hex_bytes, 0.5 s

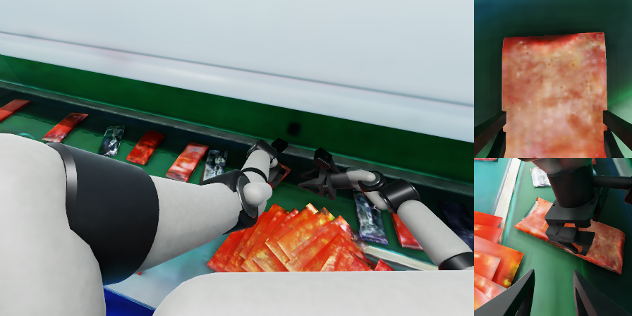R 199 558 444, -77 54 34, 34 -11 93, 35. L 118 653 550, 33 88 35, 73 0 -68, 78. Base. Camera 669, 0 72 70, 100 0 0

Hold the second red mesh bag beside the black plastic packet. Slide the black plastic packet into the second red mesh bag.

8067F67FD8087FE80B9AB81180D8097FC8097FE954800800800
